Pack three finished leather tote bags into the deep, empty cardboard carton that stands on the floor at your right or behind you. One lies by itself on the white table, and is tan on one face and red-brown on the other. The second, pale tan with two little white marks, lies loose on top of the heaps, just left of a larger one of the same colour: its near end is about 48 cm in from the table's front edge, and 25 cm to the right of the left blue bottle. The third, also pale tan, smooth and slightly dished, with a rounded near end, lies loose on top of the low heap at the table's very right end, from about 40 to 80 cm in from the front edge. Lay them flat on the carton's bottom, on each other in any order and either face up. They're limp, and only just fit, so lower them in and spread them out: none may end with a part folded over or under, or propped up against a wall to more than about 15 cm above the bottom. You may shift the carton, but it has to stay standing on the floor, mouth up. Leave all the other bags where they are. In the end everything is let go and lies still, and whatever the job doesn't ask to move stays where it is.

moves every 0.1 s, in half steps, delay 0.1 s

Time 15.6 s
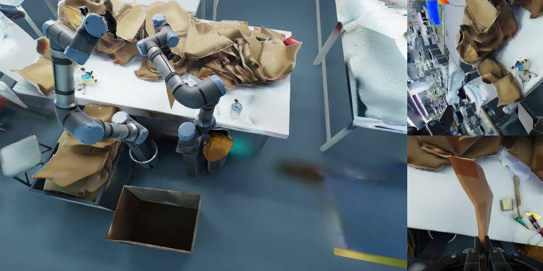C564 R438771521499600500600501496009 L362670478449552568514584447088

hold
hold
hold
hold
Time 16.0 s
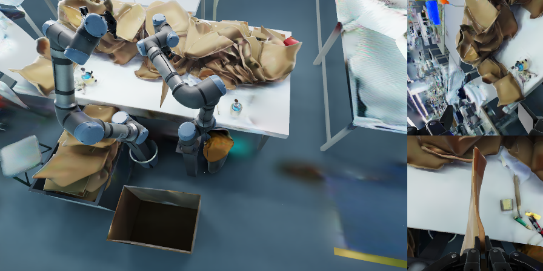C564 R438771521499600500600501496009 L362670478449552568514584447088

hold
hold
hold
hold
